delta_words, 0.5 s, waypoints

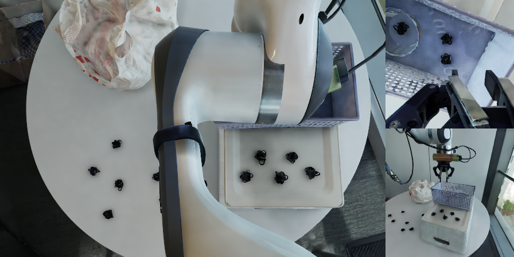R 63 616 214, -1 100 2, -94 0 -35, 40. Camera 933, -7 98 19, 100 7 0

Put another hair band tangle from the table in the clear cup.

R left 129 down 18 near 42 tipaway 2 cw 19 tipright 1 close 1
